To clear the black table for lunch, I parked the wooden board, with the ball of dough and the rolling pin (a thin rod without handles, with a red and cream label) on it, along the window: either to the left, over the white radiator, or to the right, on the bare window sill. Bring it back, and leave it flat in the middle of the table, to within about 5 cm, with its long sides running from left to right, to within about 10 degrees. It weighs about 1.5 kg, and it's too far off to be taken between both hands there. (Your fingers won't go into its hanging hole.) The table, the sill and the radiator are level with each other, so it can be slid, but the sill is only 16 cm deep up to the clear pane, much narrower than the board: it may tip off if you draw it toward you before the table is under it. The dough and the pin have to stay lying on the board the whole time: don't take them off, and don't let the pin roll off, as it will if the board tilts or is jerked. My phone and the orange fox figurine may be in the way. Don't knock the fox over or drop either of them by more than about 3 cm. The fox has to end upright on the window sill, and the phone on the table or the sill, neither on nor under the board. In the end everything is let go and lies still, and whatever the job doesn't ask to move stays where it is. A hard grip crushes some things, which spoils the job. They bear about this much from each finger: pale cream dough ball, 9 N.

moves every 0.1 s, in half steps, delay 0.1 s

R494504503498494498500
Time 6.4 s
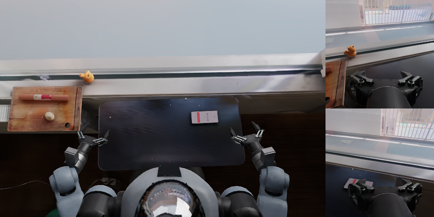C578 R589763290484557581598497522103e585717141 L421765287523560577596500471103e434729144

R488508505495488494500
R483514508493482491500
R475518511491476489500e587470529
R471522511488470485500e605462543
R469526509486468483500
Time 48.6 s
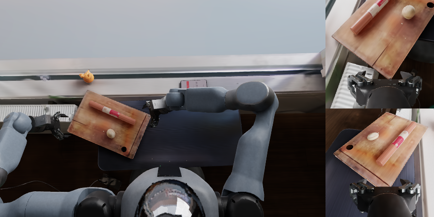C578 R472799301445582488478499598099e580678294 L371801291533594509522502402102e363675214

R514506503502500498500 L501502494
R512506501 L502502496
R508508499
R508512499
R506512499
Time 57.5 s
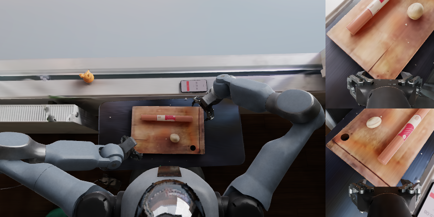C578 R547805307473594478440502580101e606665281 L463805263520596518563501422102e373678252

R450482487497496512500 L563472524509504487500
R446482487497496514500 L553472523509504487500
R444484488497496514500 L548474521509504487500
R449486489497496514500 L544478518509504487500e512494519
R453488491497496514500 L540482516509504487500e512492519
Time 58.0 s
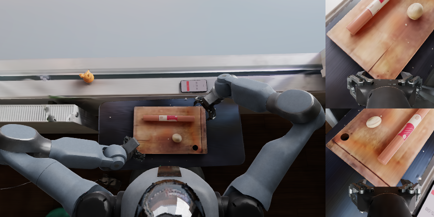C578 R548805307474594477440502580101e606665281 L465805263521596519563501423102e376678258

R457492492497498514514 L534486515509504489514
R465494494497498512500 L529490511507504491500
R474496499499498510500 L523492506505504491500
R480496504499500510500 L516496500505504491500
R489496511499500508500 L505496493503502494500
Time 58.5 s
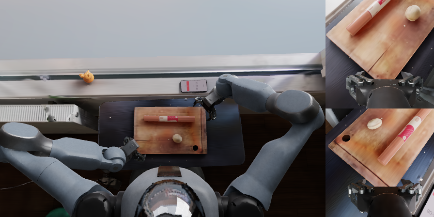C578 R548806307470592476438501579104e606666281 L465806263524595521562502422105e376677258

R500498518 L498498484
R511484525502500502500 L482488478e481476470
R521472528504500498500 L464478480498504500500e470460445
R527456527506502495500 L453466493500506500500
R529446523506500495500e524468475 L450458499500508500500
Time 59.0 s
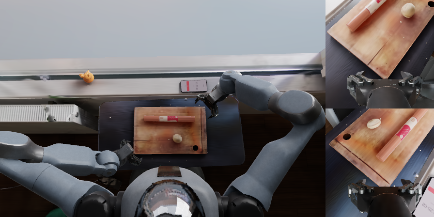C578 R552802311470592477439500579103e608665279 L459802258527594520559500419103e371672247

R522450514506500495500 L458460504500506502500
R509456513506500495500 L469466509502504502500e487458437
R503472506 L485480508e498470482
R500488504 L495492509
L500498504
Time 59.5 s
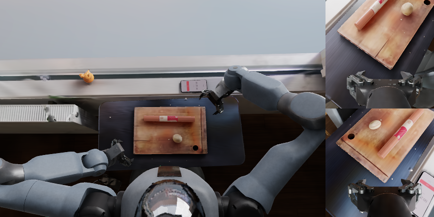C578 R555794313473594479438499579103e611659276 L452796258526595519556501417103e366664231

hold
hold
hold
hold
hold
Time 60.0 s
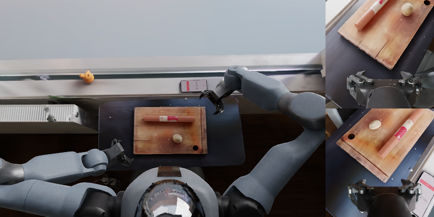C578 R555793313473594479438500579103e611659276 L452796259526595519556501417103e366663231

hold
hold
hold
hold
hold
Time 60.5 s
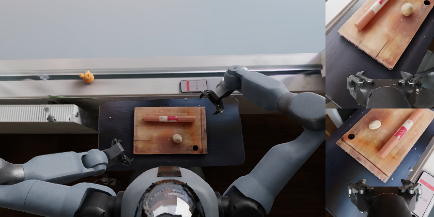C578 R555793313473594479438500579103e611659276 L452796259526595519556501417103e366663231

hold
hold
hold
hold
hold
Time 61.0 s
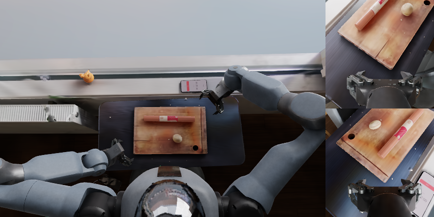C578 R555793313473594479438500579103e611659276 L452796259526595519556501417103e366663231

done
